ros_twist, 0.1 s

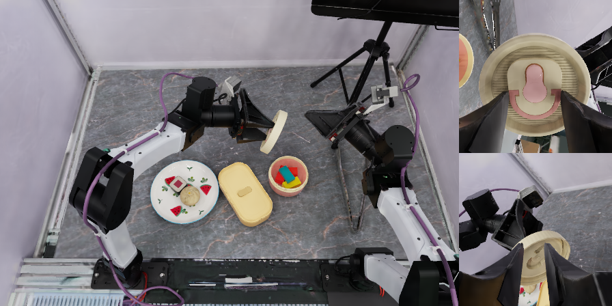R 317 -164 305, 73 66 14, 57 -48 -67, 25. L 322 -58 231, 16 -95 -27, -2 -28 96, 54. Camera -169 7 969, 49 3 -87, 1 -100 -3

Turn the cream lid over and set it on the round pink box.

right_twist: {linear: {x: 0.048, y: -0.092, z: -0.051}, angular: {x: -0.51, y: 0.29, z: -0.44}}
right_gripper: {position: 0.024}
left_twist: {linear: {x: -0.015, y: -0.044, z: -0.038}, angular: {x: 0.57, y: -0.34, z: -0.12}}
left_gripper: {position: 0.048}
